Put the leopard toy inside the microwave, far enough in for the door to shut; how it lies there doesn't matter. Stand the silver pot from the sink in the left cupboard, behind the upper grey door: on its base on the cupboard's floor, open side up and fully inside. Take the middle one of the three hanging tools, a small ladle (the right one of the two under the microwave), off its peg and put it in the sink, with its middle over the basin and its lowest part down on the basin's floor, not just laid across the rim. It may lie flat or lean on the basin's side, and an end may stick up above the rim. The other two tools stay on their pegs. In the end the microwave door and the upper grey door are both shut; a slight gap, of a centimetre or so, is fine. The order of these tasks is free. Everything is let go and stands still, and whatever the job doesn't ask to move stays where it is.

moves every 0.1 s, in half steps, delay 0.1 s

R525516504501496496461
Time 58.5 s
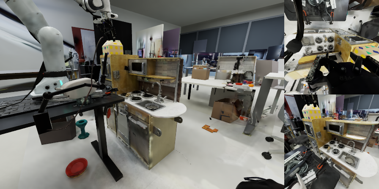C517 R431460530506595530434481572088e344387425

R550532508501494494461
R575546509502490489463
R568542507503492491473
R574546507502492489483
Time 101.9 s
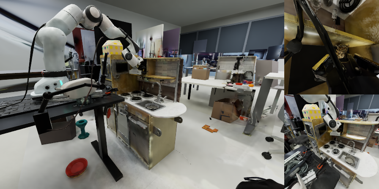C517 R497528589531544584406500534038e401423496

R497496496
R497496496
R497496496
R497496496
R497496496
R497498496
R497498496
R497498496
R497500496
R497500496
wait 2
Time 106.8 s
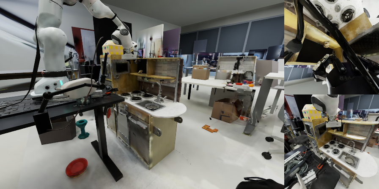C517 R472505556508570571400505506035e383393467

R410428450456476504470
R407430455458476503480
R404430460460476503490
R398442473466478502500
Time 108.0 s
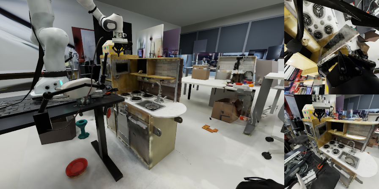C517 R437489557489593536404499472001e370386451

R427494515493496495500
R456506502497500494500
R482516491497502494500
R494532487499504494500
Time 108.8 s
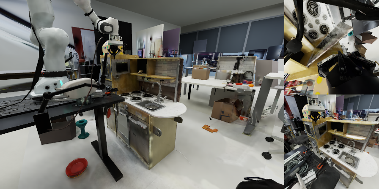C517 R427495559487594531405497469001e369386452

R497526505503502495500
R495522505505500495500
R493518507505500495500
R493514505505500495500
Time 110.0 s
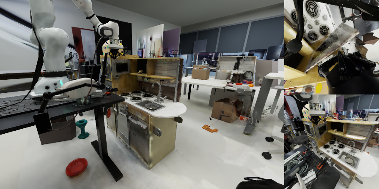C517 R427502559488594531405498470001e370386456

R492498503
R494498501
R496496499
R497494496
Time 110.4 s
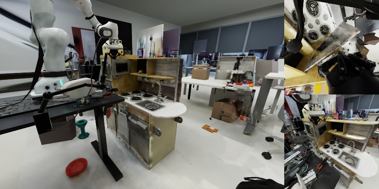C517 R427503560490594532405500470001e370386456

R497494496
R500494498
R500496498
hold
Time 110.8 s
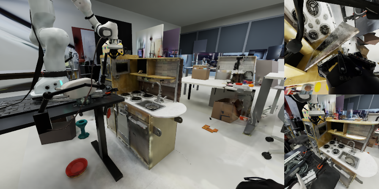C517 R426502560490594533405500470001e370386455

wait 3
R529500489500506500500
R557500478500512500500
R584500467500516500500
R573500475500514500500
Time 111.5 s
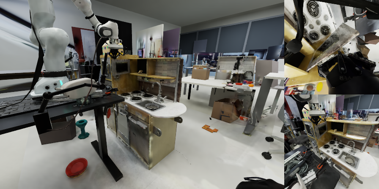C517 R429502558490594533404500472001e370386455

R579498478500514500500
R584500483500516500500
R596500481500518500500
R579504488498514500500
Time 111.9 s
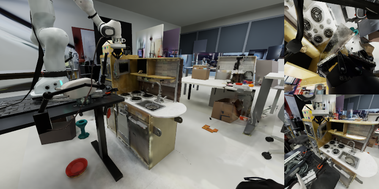C517 R439501553493593535402500481001e372386454

R586506493498518500500
R591508499500524500500
R603508498502530500500
R614508503504532499500
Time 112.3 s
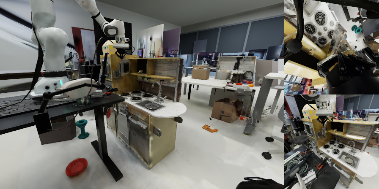C517 R450501550497593537400500491001e374387456

R621508510504532499500
R622508515506532499500
R596508518504524499500
R596510526504522497500
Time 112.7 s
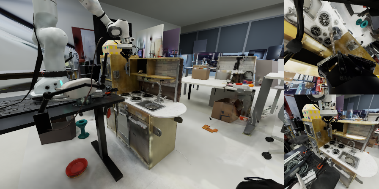C517 R464501549502591540400500507001e378389460

R599510534504524497500
R608508538506526497500
R591510533504522497500
R585510534502520498500
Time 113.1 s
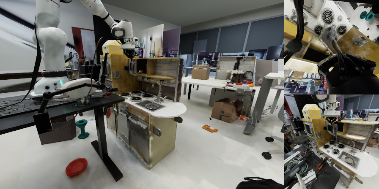C517 R475501552507590543402499518001e381391465

R577510535502518498500
R573508536504516497500
R569508533503514495500
R559508526501510496500
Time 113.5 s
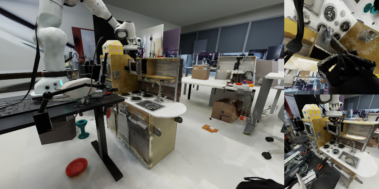C517 R483501556511589545404499526001e385394470

R551508526502508498500
R543508525502508498500
R541508525502508498500
R537508526500506498500
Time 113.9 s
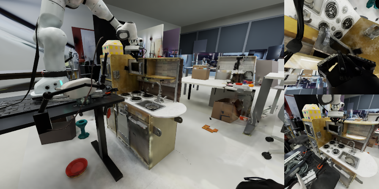C517 R487501558514588546405499530001e386396473

R537508526500506498500
R537508526502506498500
R532508521
R527508518
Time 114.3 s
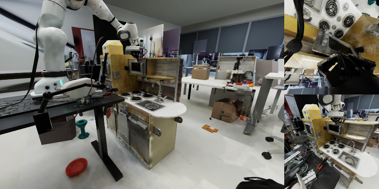C517 R489501560515587546405499533001e387397475

R523508514
R520508513
R520508511
R520508511
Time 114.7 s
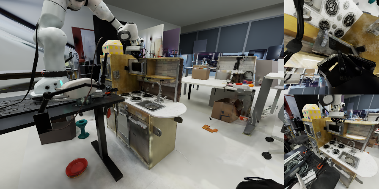C517 R490501560515587547406499533001e388398476

R518508509
R514506508
R507504505
R505500505
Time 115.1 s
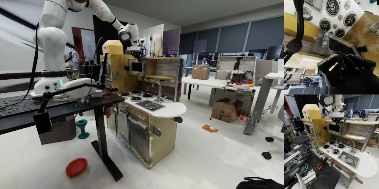C517 R492502561516587546406499534001e389399477

R505496505
R480490489
R456486471
R433482455
R427482454
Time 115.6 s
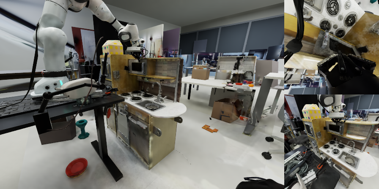C517 R492502560517587546406500534001e388399476

R406480447498498500540
R391480444498498502540
R378482438496498503540
R397486443496498503536
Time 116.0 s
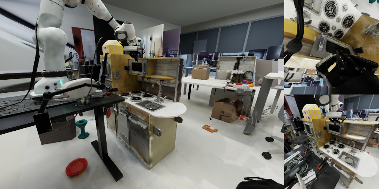C517 R484501557518587546406500535017e384395471

R391488446494498503527
R386492449492500503518
R376494450492500503509
R391496458494500503500
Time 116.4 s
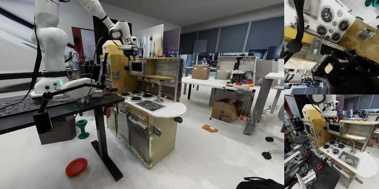C517 R473499553518588544407500537049e378390464

R389496458494500503500
R387496455494500503500
R376496454492500503500
R392496460
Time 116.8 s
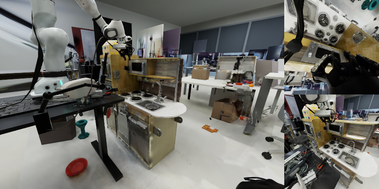C517 R462499550518590541408501539049e374387456

R388496460496498503500
R385496459496500503500
R377498456494500503500
R398498459
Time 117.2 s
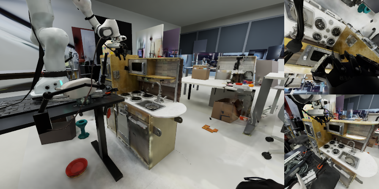C517 R449498548517591539408500540049e370385449

R398498461496500501500
R396500463494502501500
R389504466494502501500
R382506476494502501500
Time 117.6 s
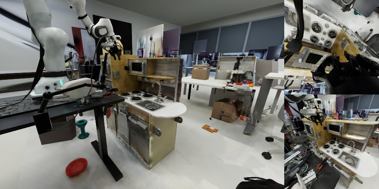C517 R436498547516591537409499542049e365384443

R382508484494502499500
R388508487494502499500
R396512496494502499500
R403514504495504497500
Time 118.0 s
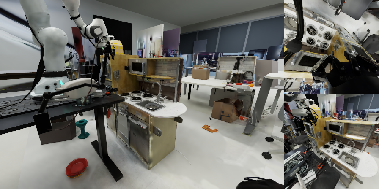C517 R420498551515592536410498543049e360384440

R408514510495504497500
R435514501495502497500
R440518506495502497500
R444524516495504495500
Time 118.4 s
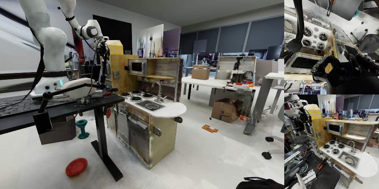C517 R407499556515592535411497546049e357384441

R445528522495504495500
R460542537495502495500
R480552546
R498548535
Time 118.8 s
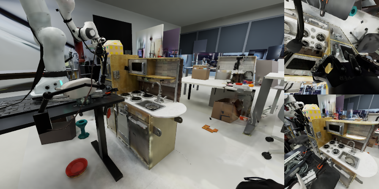C517 R399501562517592535412498548049e356384445

R512552532
R519548525
R520542521
R517538515
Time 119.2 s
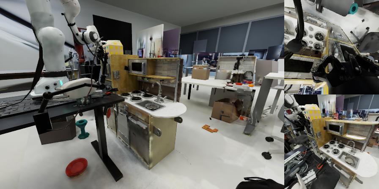C517 R400507568518592534413499548049e361385454

R514532512
R509528507
R504520499
R503520495
